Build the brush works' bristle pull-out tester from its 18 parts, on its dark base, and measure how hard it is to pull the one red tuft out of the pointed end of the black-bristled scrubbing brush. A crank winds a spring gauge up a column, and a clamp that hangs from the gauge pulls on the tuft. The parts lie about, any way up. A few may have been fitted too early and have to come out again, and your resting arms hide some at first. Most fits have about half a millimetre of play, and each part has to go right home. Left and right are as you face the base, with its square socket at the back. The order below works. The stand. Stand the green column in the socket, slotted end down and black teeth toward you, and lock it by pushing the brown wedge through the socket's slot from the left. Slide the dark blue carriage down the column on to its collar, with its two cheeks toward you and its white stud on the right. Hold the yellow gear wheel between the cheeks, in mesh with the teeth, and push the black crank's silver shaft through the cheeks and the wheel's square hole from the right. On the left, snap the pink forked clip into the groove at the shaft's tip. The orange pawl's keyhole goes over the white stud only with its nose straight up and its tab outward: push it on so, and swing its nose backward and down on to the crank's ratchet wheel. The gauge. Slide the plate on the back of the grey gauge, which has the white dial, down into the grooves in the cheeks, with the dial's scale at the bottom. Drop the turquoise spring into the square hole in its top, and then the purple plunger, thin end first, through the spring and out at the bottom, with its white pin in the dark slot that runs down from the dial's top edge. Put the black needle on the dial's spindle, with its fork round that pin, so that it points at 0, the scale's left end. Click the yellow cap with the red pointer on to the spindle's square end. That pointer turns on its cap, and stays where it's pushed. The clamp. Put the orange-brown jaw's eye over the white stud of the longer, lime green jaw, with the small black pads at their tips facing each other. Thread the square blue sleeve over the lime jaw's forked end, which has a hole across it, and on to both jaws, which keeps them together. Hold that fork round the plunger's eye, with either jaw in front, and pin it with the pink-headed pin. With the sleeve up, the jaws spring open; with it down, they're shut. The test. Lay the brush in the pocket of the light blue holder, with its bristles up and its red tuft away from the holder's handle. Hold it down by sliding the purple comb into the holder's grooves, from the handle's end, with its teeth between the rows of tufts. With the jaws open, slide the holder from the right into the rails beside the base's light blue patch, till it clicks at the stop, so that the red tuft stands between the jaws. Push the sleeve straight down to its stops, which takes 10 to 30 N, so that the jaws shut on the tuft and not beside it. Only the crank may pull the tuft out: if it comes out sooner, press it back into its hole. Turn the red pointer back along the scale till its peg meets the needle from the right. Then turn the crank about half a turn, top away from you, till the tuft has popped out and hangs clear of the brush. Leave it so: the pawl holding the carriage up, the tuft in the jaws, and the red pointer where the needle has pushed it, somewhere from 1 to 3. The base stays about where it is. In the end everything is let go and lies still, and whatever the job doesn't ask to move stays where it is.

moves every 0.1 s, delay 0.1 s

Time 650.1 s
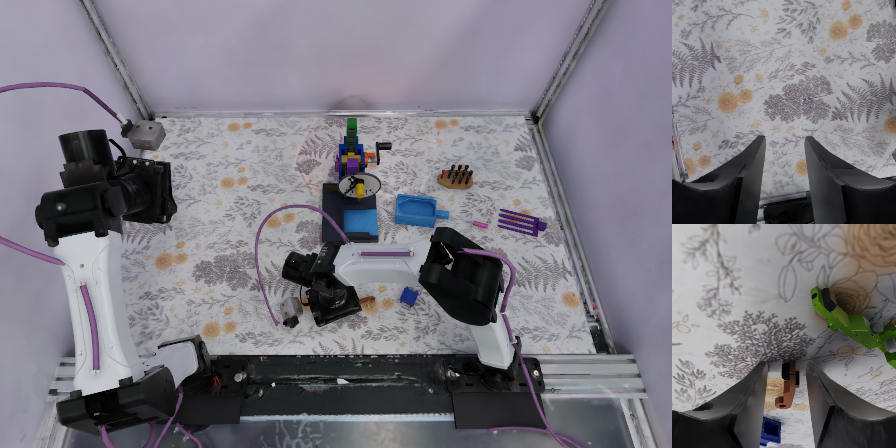C559 R506739338500600499462501592031 L422663363511571569599501484030

hold
hold
R498498501501500501500
R498498501
R498498501
R499498500
R499498500
R499498500
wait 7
R500499500500500500469
R500498500500500500469
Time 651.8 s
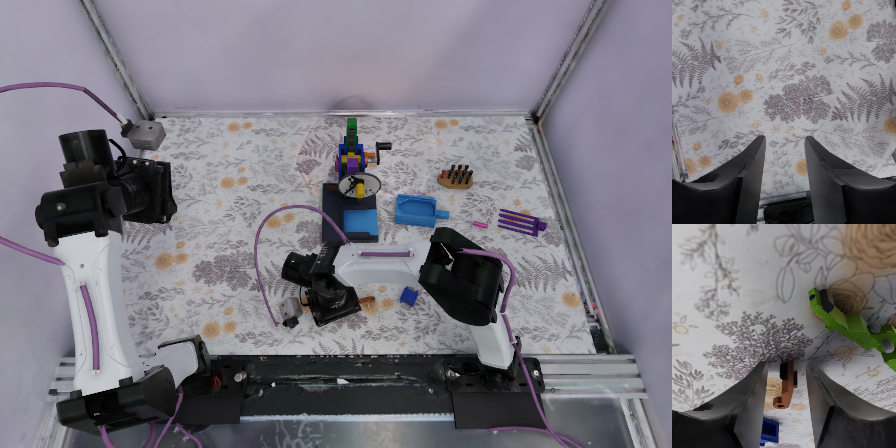C559 R505739338500600500461500592025 L422663363511571569599501484030

R500499500500500500481
R500499500500500500492
R500499500500500500492
R500499500500500500492
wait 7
R499495500
R500491500
R500482500
R500473500
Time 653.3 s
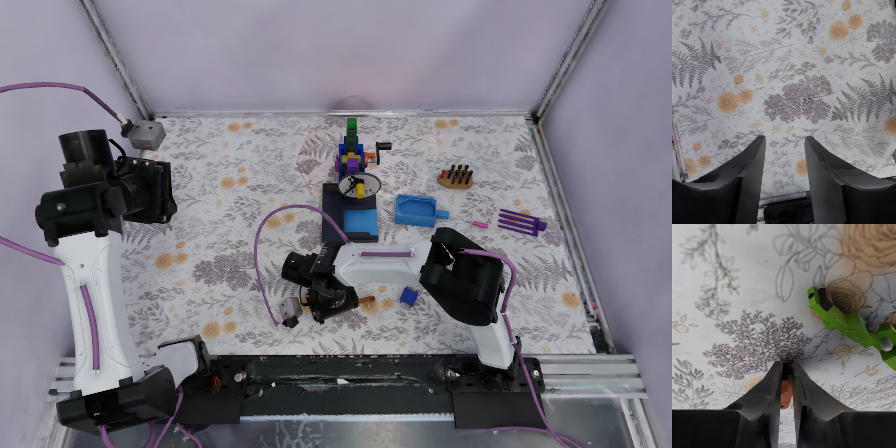C559 R505738338499600500461499592009 L422663363511571569599501484030

R493465501500495499491
R487462501499491499491
R481469501498485498491
R479478500497480496491
R479492498497477494491
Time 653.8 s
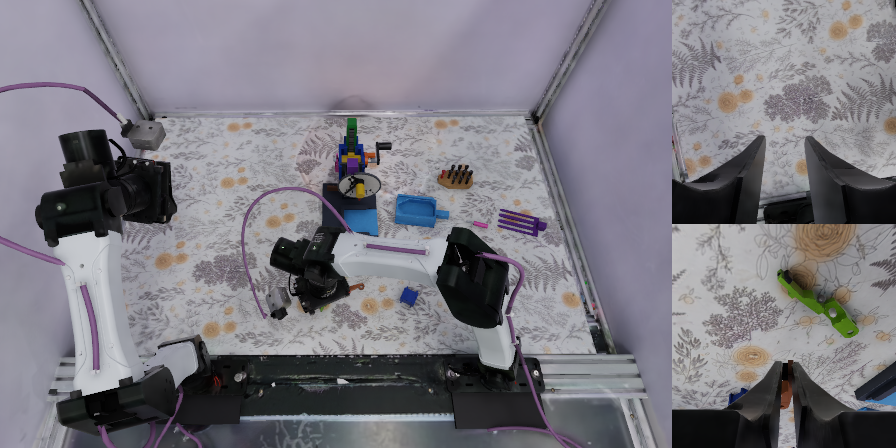C559 R497724340493600503454494589009 L422663363511571569599501484030

R478506497496475492491
R479518495495475492491
R479522496495476492491
R485519497496481494491
R490522496496485495491
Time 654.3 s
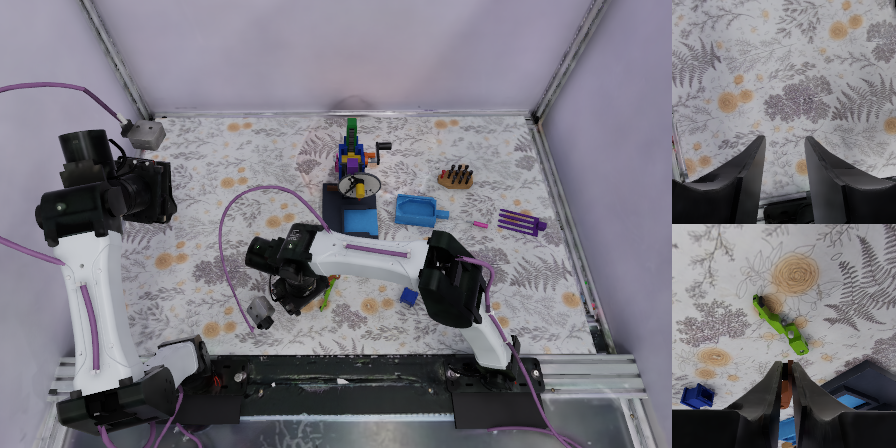C559 R487722341494600502432495573009 L422663363511571569599501484030

R494525495496489495491
R495527495496491496491
R494528496496493496491
R496526496496495497491
R497524497496497498491
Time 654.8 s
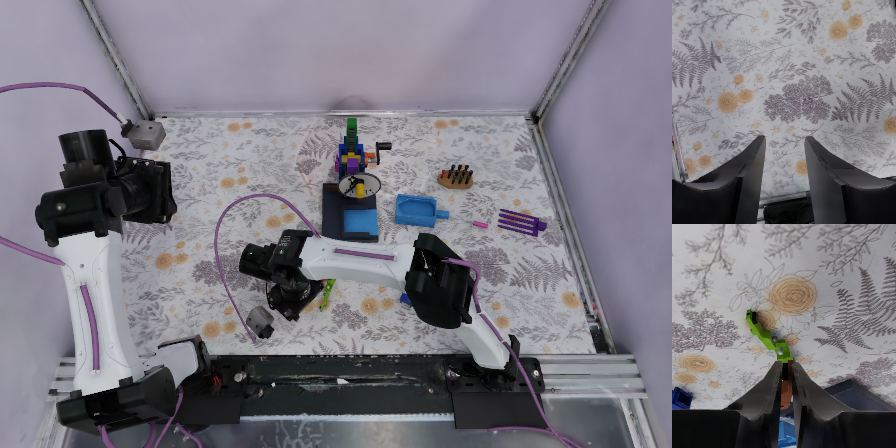C559 R485726340497600501424497565009 L422663363511571569599501484030

R497525497496498498491
R499525496496498497491
R501527495496498497491
R503529495495499496491
R504527494495499496491
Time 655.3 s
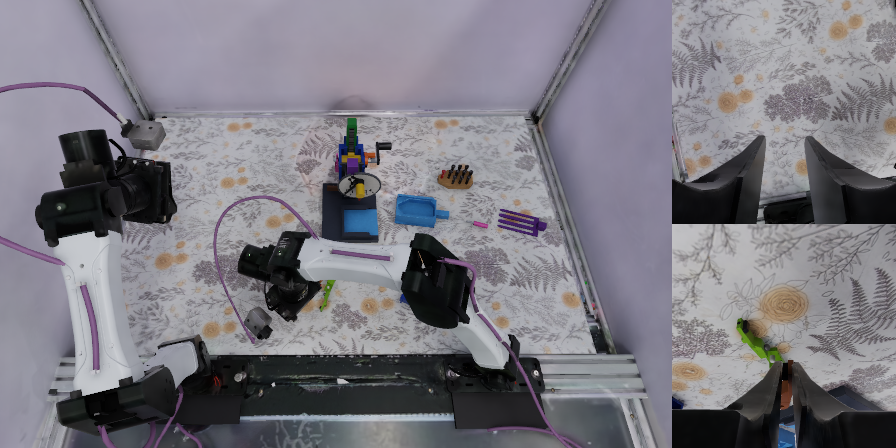C559 R483727341495600501423496564009 L422663363511571569599501484030

R503524494495499496491
R504523494495499496491
R504522494495499496491
R505522494495499496491
R505522494495499496491
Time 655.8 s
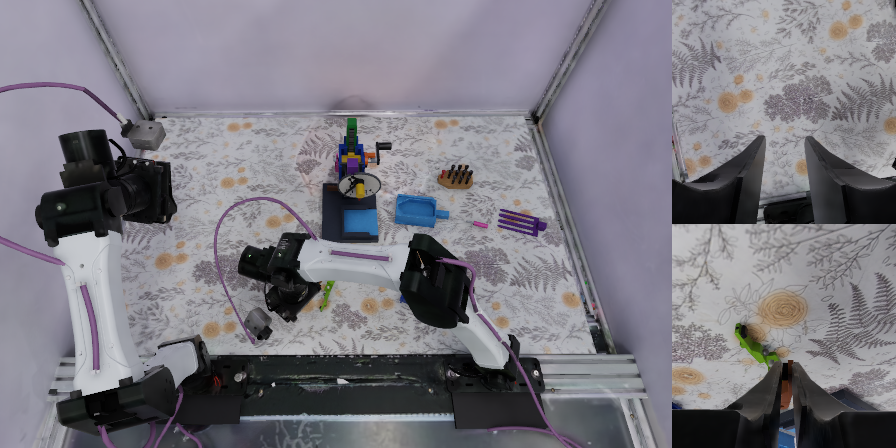C559 R483729341495600501423495564009 L422663363511571569599501484030

R505520495496499496491
R503513497498499497491
R501504499
hold
R500497500
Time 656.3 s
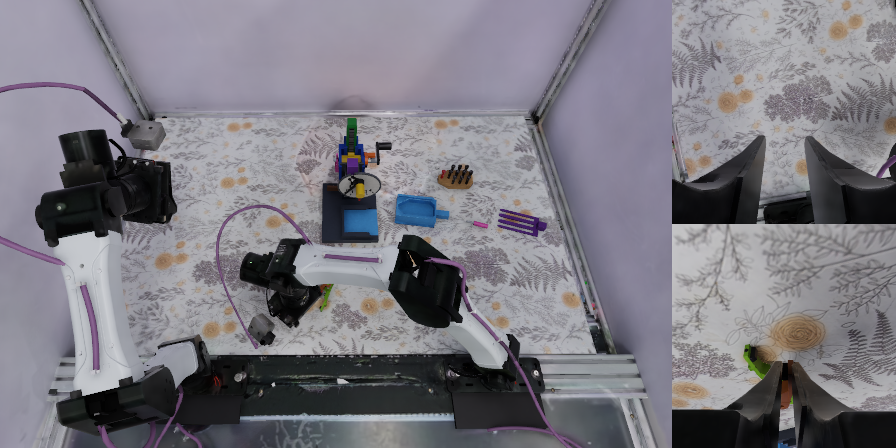C559 R484735339499600497422501563009 L422663363511571569599501484030

R500497500
R500497500
R500497500
R500497500
R500497501
R499498501
R499498501
R499498501
R499498501
R499498501
R499498501
R499498501
R499498500
R499498501
R499498501
R499501500
R500504499
R500507498
R501506498
R502505498
R502503499
R502503499
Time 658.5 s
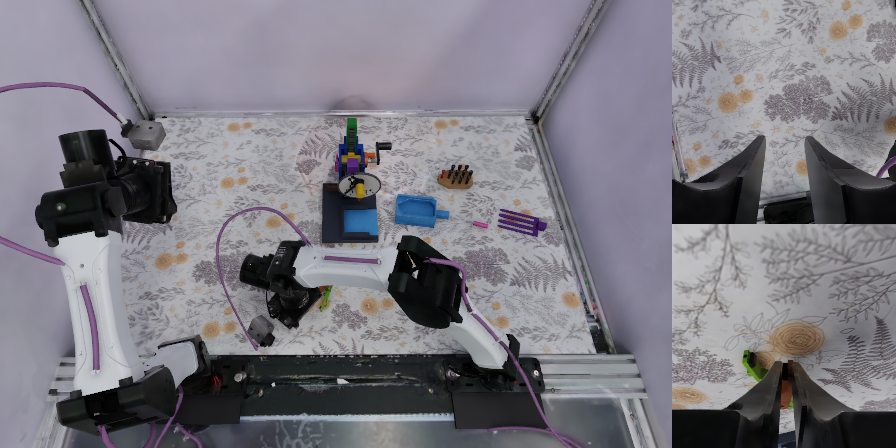C559 R484735339499600498422500563009 L422663363511571569599501484030

R503503499
R503503499
R503502499
hold
hold
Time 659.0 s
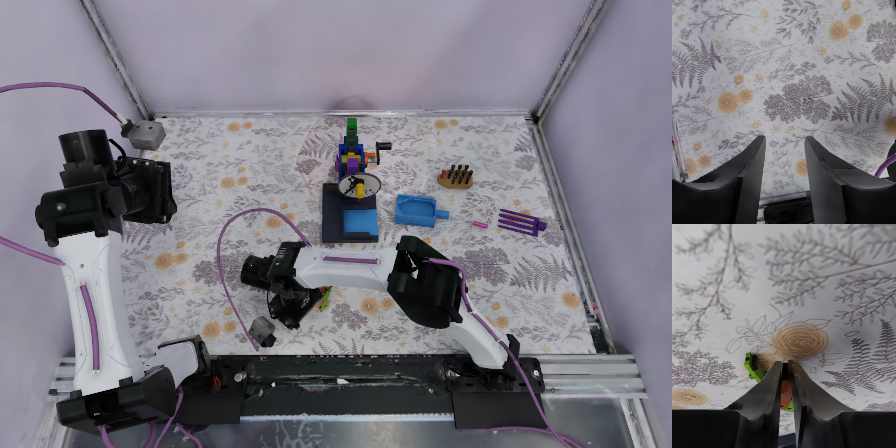C559 R484736339499600497422501563009 L422663363511571569599501484030

hold
R500500500
R500501501
R499501501
R499502501
R500503501
R500504501
R500505500
R500506500
R500506500
R500505500
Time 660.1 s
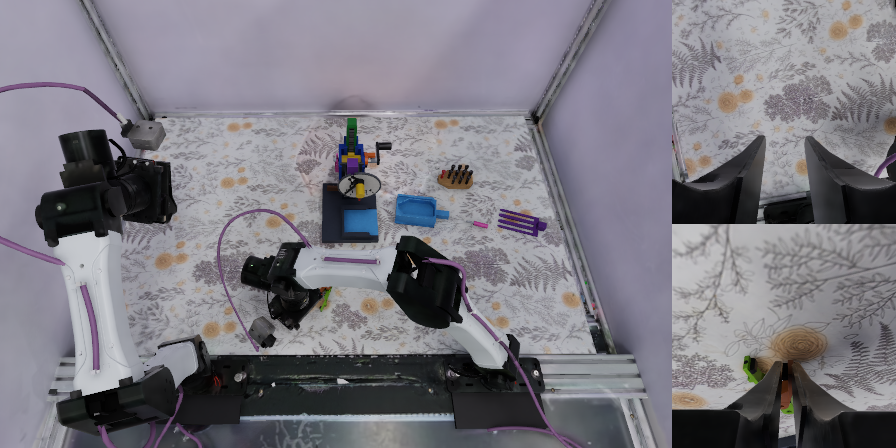C559 R484737339499600498422500563009 L422663363511571569599501484030

R501504500
R501504500
R501504500
R500503500
R500503500
R500503500
R500503500
R500503500
R500503500
R500503500
R500503500
R500503500
R500502501
R500502500
hold
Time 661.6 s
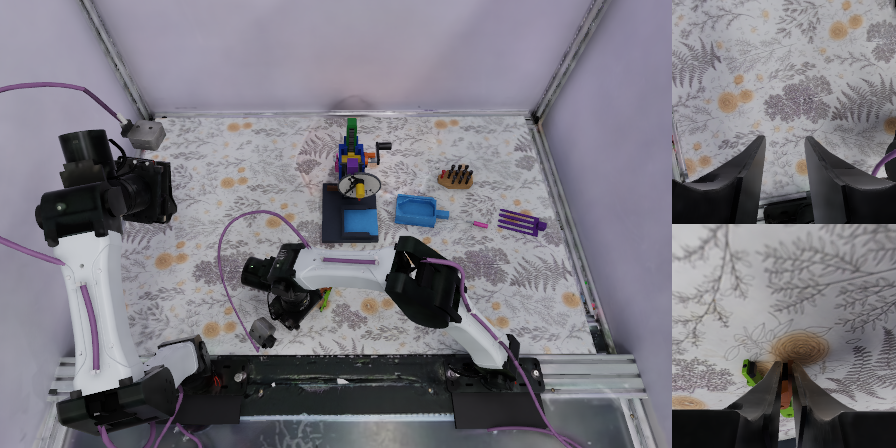C559 R484738339499600497422501563009 L422663363511571569599501484030

hold
hold
R500499500500500500514
R500499500500500500514
R500499500500500500513
hold
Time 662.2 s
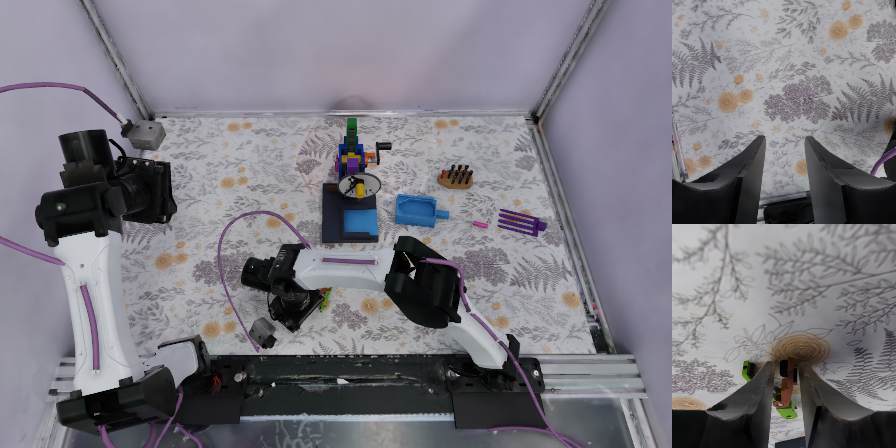C559 R484738339499600497422501563021 L422663363511571569599501484030

R500495500
R500490500
R500480500
R500470500
R502455503500503500510
R506443505500506500510
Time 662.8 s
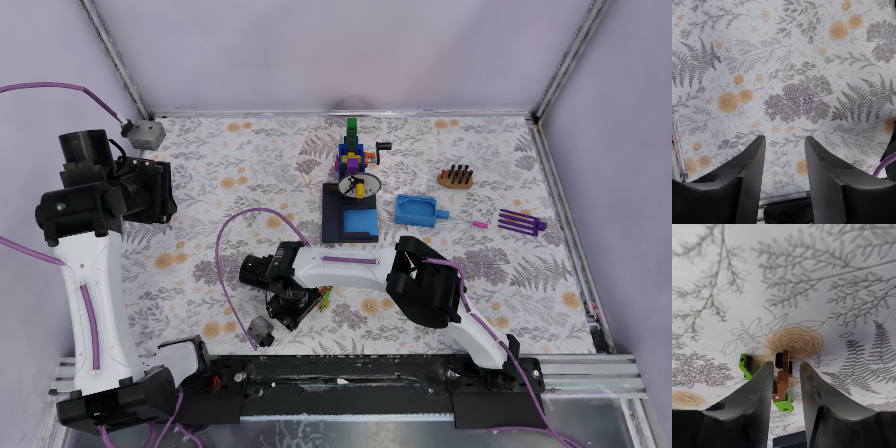C559 R483735339499600498422500563023 L422663363511571569599501484030

R515435509501513501507
R526434512501519501500
R536438515501525500500
R539441518501528501500
R537448517502528502500
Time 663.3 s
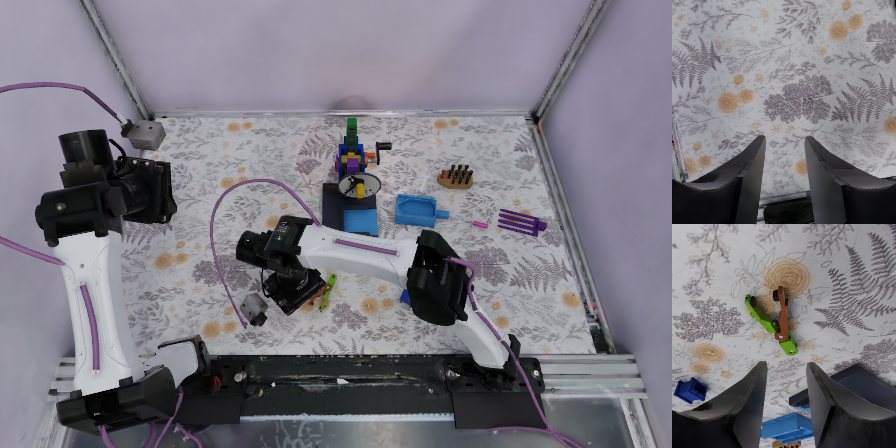C559 R485718342496600498434499575032 L422663363511571569599501484030

R537454514502528502500
R536459512503528502500
R535461512503529502500
R534463512503529503500
R534465512503529503500
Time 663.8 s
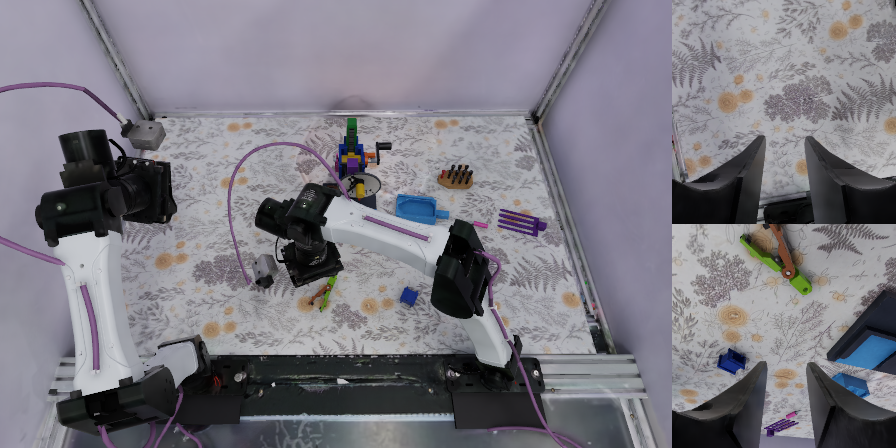C559 R495706348495600501462497592032 L422663363511571569599501484030

R533467512503529503500
R533469510503529503500
R533472509503529502500
R532474509503529502500
R532476508503529502500
